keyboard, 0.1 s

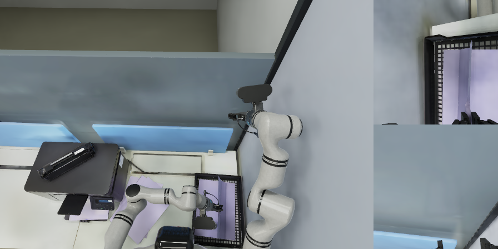R 201 693 438, -6 79 61, 99 -2 12, 62. L 147 1130 152, 44 90 -3, -89 44 7, 8. Camera 1294, -1 87 49, 100 1 0

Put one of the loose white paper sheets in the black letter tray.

L> a18 f16 w2 j4 x8
